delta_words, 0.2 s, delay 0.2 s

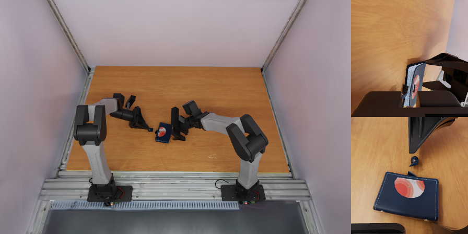R 5 933 445, -76 65 2, 3 0 100, 74. L -143 903 457, 86 51 -1, 51 -86 1, 0. Camera 947, 1 86 50, 100 -1 0

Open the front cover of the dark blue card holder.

R left 21 down 5 away 6 tipnear 1 open 1 L right 0 tipaway 0
